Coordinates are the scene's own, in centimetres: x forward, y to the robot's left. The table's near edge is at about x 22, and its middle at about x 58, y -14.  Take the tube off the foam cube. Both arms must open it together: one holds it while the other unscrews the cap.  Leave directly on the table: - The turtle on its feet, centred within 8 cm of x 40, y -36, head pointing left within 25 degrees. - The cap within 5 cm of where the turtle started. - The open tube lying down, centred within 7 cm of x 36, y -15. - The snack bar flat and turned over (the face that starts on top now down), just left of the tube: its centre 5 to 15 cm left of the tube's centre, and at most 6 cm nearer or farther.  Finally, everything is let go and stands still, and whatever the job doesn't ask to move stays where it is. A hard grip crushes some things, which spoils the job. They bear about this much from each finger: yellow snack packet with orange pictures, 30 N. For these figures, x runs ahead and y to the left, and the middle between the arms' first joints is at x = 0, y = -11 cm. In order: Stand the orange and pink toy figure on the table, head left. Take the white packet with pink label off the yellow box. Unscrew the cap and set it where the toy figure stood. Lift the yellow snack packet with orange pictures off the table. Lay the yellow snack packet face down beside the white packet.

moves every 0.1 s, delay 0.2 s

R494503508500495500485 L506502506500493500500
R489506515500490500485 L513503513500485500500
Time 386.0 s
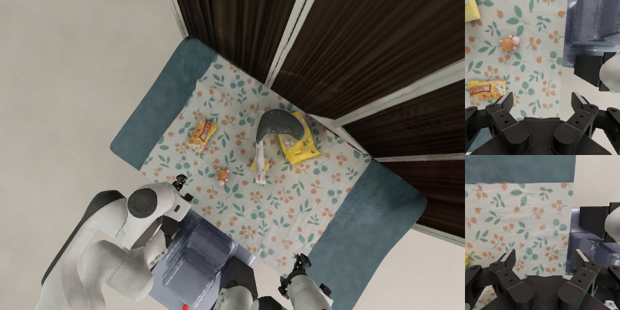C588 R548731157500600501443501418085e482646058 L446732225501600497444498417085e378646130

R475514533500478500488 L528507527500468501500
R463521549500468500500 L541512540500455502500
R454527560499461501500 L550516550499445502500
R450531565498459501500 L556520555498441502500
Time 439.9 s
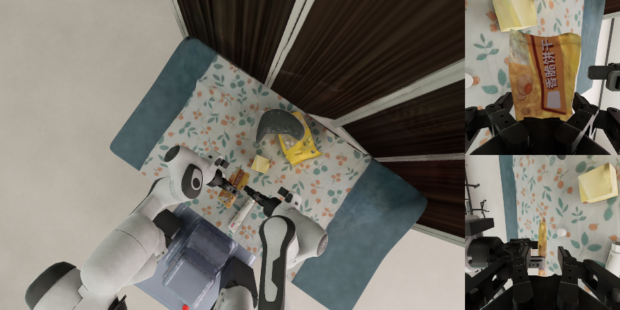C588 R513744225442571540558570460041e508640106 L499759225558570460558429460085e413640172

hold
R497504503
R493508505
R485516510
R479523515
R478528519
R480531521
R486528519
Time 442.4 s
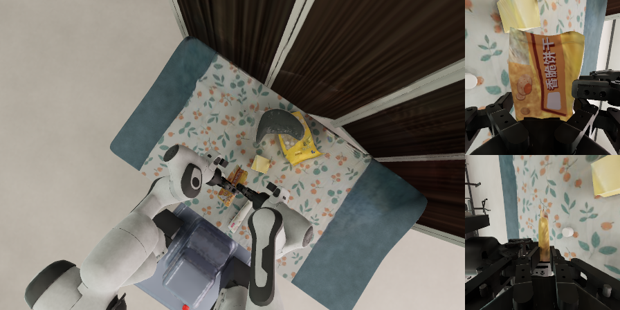C588 R504750228440570540557572460016e507641111 L498760226558571460559430460085e412640173

R500516510 L503497495
R500517510 L502497495
R500517510 L502497496
R500517510 L502497496
R500517510 L502497496
R500517510 L502497496
R500517510 L502497496
R500517510 L502497496
R500517510 L502497496
R500517510 L502497496
R500517510 L502497496
R500517510 L502497496
R500517510 L502497496
R501517510 L502497496
R501517510 L502497496
R501517510 L502497496
R501517510 L502497496
R501517510 L502497496
R501517510 L500494497
R501517510 L498492499
R501517510 L493486502
R501517510 L488479506
R501518509 L476466514
R503520509 L467455521
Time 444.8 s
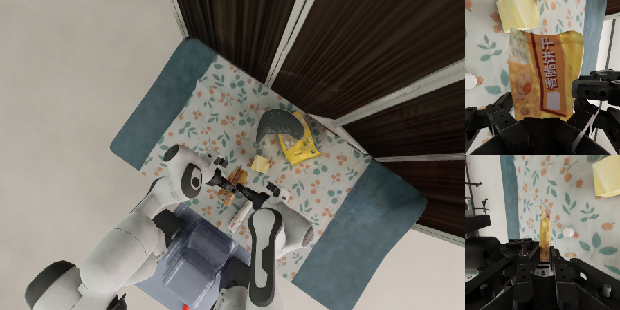C588 R503749229440569540557572461016e507641111 L497759226558571460559429460085e412640172

R504526505494506500500 L455447529
R502529501489511502500 L448445536
R497533494480522509500 L438455540503497501500
R492530490473531514500 L430470540502496502500
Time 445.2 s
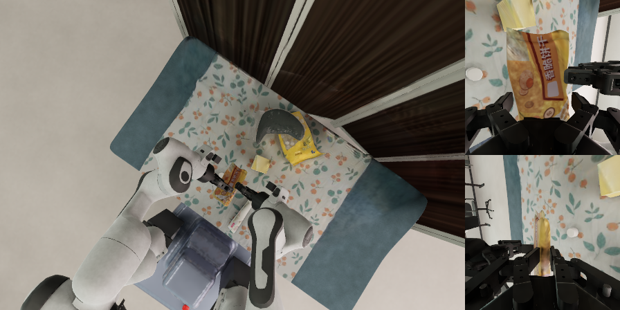C588 R503749229440569540554573457016e507641111 L489746231559569457556427460085e412639166

R487523488469538518500 L424486537501496503500
R485519487467541520500 L421496536500497502500
R484516486466543521500 L433502530
R484514484466544522500 L446504525
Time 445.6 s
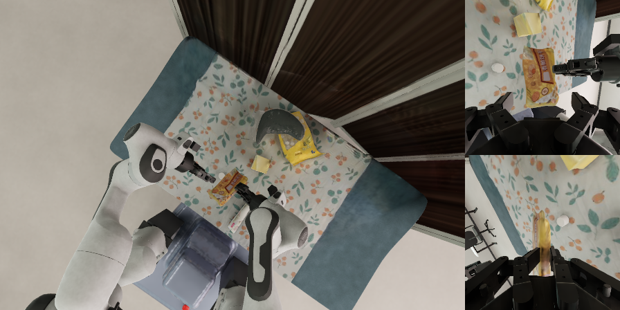C588 R500758224440570538522560423016e506641113 L470736242558571459558429460085e411639162

R485513482466545522500 L467507517
R485513481465545522500 L480508511
R485514481465545521500 L488509508
R484514481465545520500 L489509507
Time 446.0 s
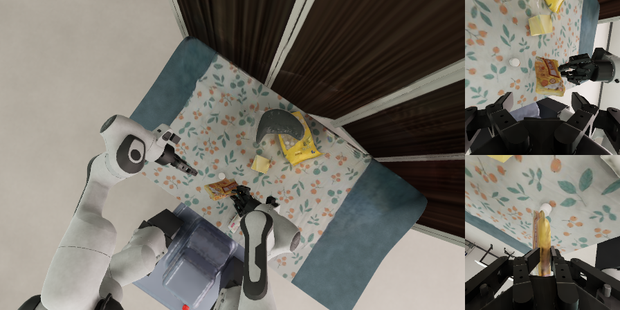C588 R495762219440570538473527408016e505641112 L459735246558571460558429460085e409638164

R484516481465545519500 L489509507
R484517481464545517500 L489510507
R484518480463545517500 L490509507
R484519480463545516500 L492507507
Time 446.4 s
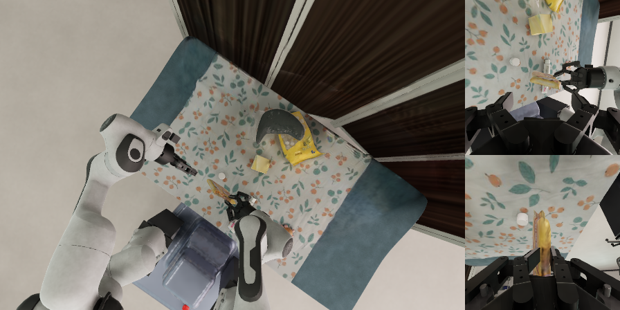C588 R491768212442572537433484427016e504640110 L458735246558571459558429460085e409638165

R484520480463545516500 L495504505
R485521481463545516500 L499502504
R485521481463545515500 L501501502
R486523482463545515500
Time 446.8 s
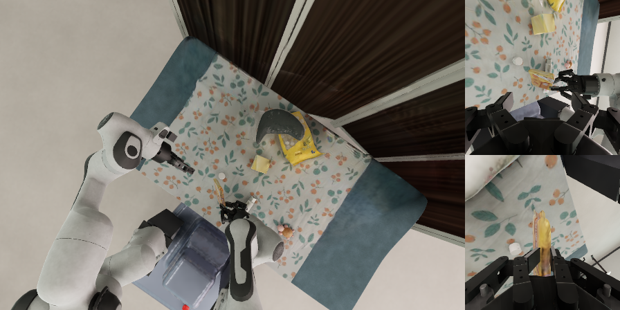C588 R486774205444576533417449475016e503640110 L456737248559570459558428461085e408638167

R488524487469537512500
R490525491476529509500 L501500498
R495526497485518504500 L501500498
R498527501492511501500 L501500498
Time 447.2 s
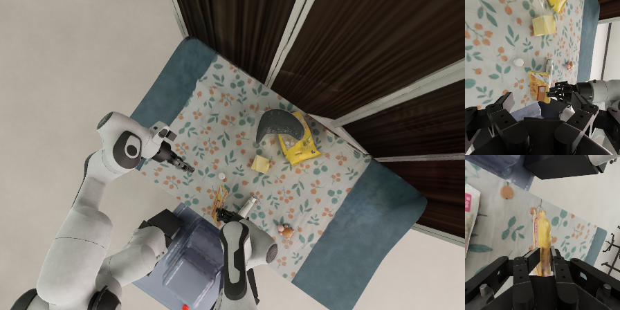C588 R482779199443577529427437525016e502641111 L456737248559570460558429461085e408638167

R499527504496506499500 L501500498
R500527506498504498500 L501500498
R500523508
R500521509
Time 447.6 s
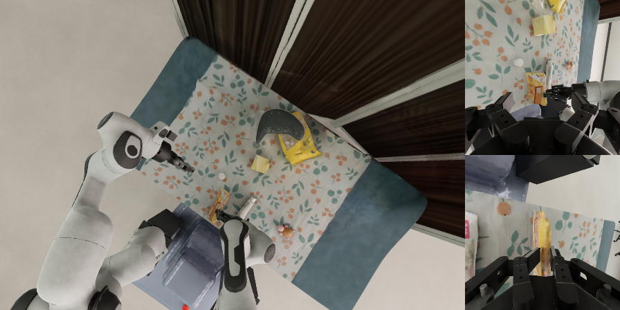C588 R481784197443578528431437537016e501642115 L456737248559570460558429460085e408638167

R500518508501499497500
R501518507500499497500
R501518506500499496500
R501518506500499496500
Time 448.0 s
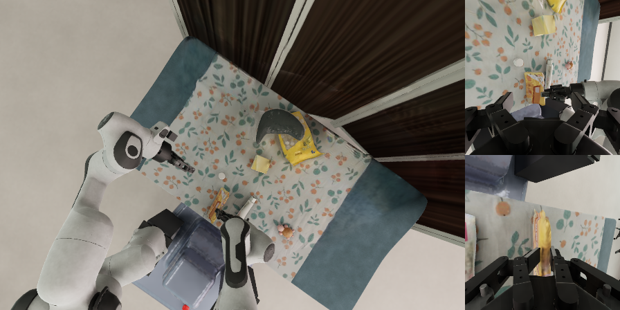C588 R481785198443577529432436537016e501642116 L456737248559570460558429460085e408638167

R501518506500499496500
R501518506500499496500
R501518504499499496500
R502518502499499496500
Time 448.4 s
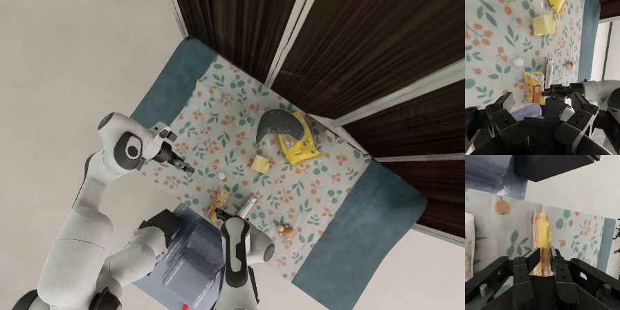C588 R481785198443577530432436536016e501642117 L456737248558571460558429460085e408638167

R502518501498499496500
R502518501498500496500
R502517501498500497500
R502517500498500497500
R502517500498500497500
R502517500498500497500
R502517500498500497500
R502517500498500497500
R502517500498500497529
R502517500498500497529
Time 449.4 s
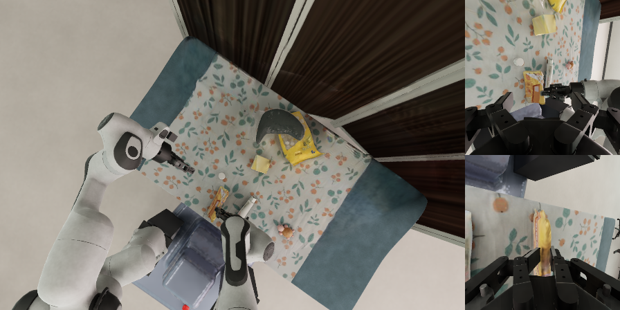C588 R481785199443577530432436536016e501643118 L456737248558571460558429460085e408638167

R502517500498500497526
R500511502499499498518
R499503505501500499509
R499496505
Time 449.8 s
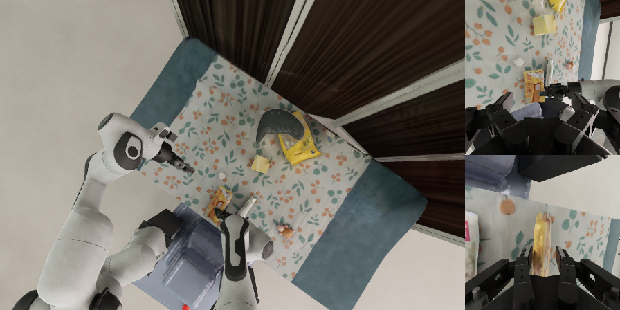C588 R481791198445579527430439537044e501644121 L456737248558571460558429460085e408638167

R500493504
R500493501
R501494499
R500495498
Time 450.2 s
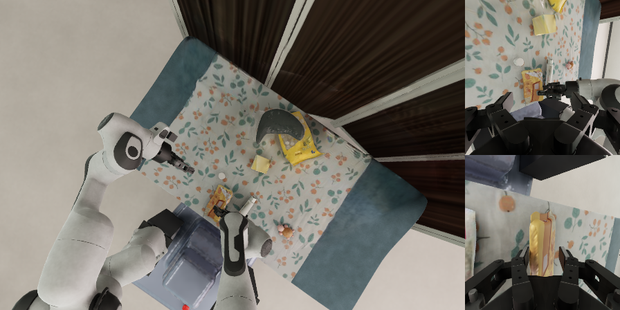C588 R481791200446579528430439537045e500645123 L456737248558571460558429460085e408638167

R500495497
R501496497
R501497496
R501501495
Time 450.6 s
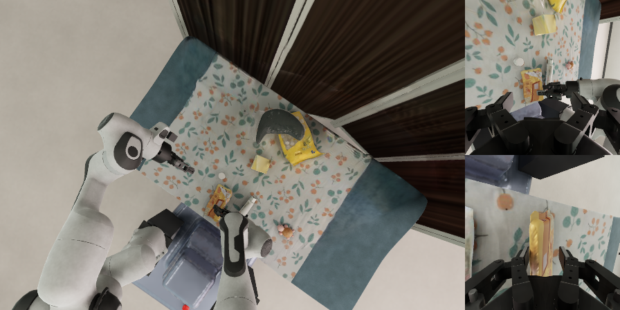C588 R481790200445579529430438536045e500645122 L456737248558571460558429460085e408638167

R502504496
R504510496
R505515497
R510516496
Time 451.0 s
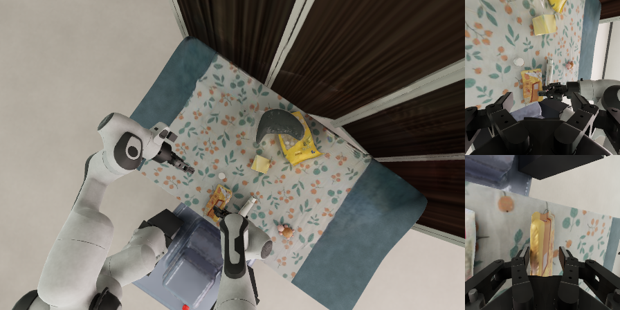C588 R481790199445579529430438536045e500644122 L456737248558571460558429460085e408638167

R514518495
R521514493
R526509492
R527493490
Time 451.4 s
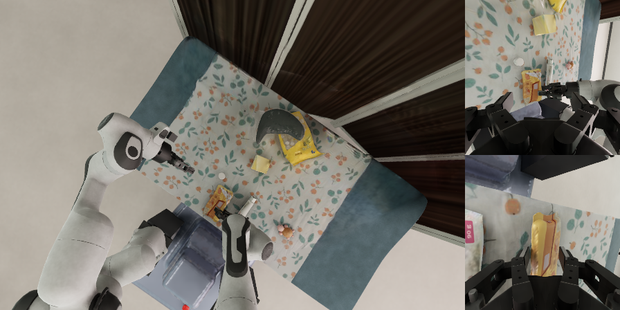C588 R483792197446579529430439536045e501645122 L456737248558571460558429460085e408638167

R526479489
R528459487499498502540
R529443485499499503540
R535432482499500504537
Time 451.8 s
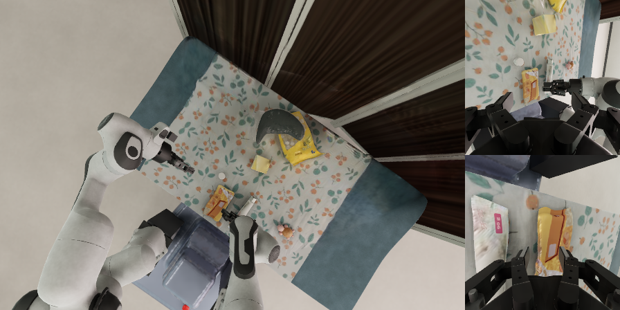C588 R492790195448581529428441536048e503643117 L456737248558571460558429460085e408638167

R541427478499501504528
R545427475499501504520
R547429473498501504512
R538443475498501504500
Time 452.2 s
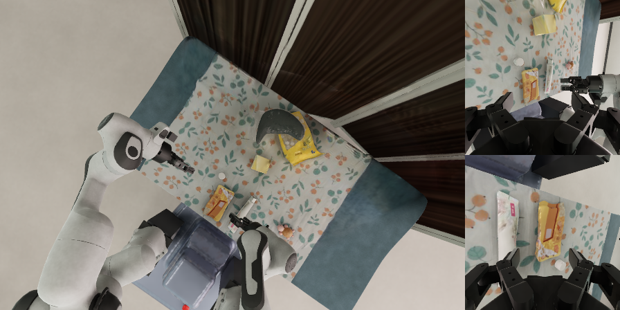C588 R505771192448580530428440535081e506639099 L456737248558571460558429460085e408638167

R529457479497501503500
R514476483496500502500
R505491487495499502500
R500499489495499502500
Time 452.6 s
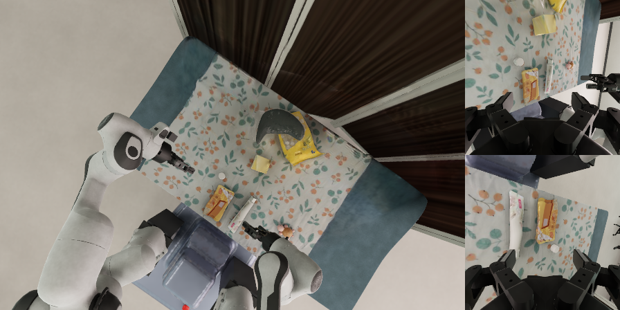C588 R516755188447578532429438534085e505638082 L456737248558571460558429460085e408638167

R500503490495499502500
R501503491495500502500
R501502492495500502500
R502501494496500501500
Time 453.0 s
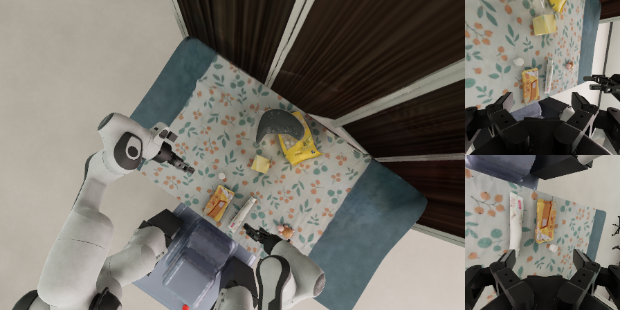C588 R516754187446578531429438534085e505638080 L456737248558571460558429460085e408638167

R503501496
R502500499
hold
R501499502
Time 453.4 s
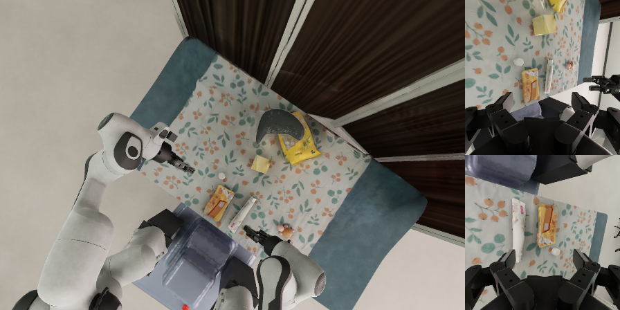C588 R516755185446579529430439536085e505638080 L456737248558571460558429460085e408638167

R501499502
R501499502
hold
hold
hold
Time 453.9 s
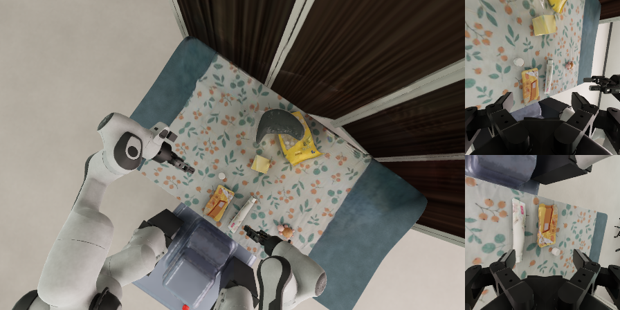C588 R516755185446579529430438536085e505638080 L456737248558571460558429460085e408638167

hold
hold
hold
hold
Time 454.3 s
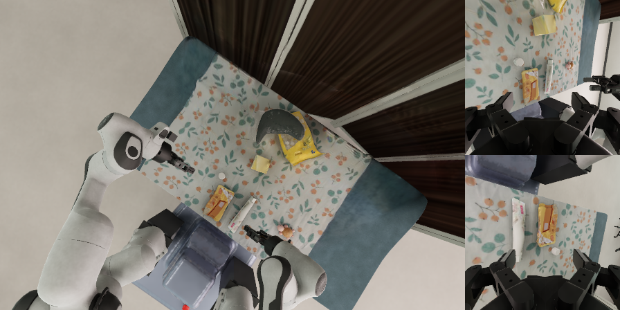C588 R516755185446579529430438536085e505638080 L456737248558571460558429460085e408638167

hold
hold
hold
hold
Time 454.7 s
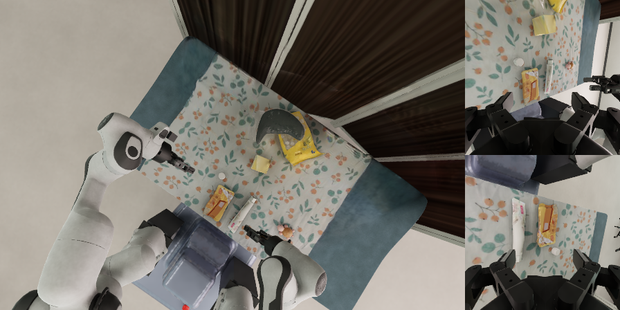C588 R516755185446579529430439536085e505638080 L456737248558571460558429460085e408638167

hold
hold
hold
hold
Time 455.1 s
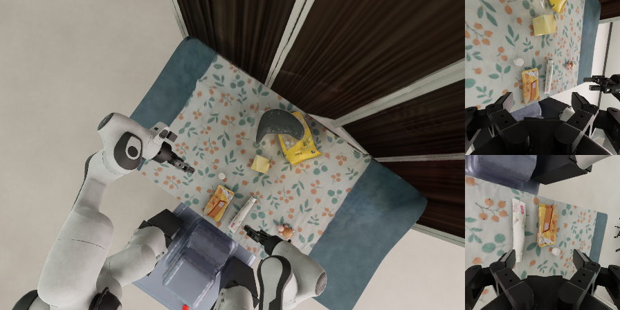C588 R516755185446579529430439536085e505638080 L456737248558571460558429460085e408638167

done
